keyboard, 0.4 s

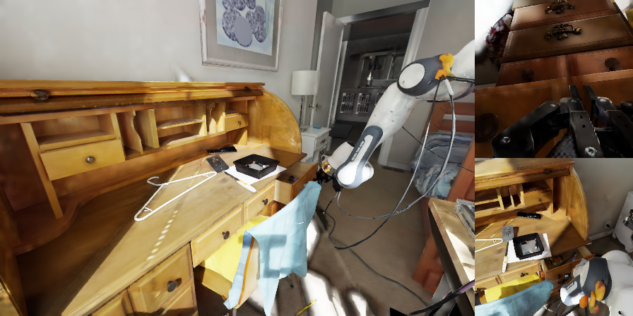R 385 541 935, -35 86 38, -75 -2 -66, 8. Camera 404, -1 35 94, 100 2 0

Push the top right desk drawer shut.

> a32 w26 i2 j2
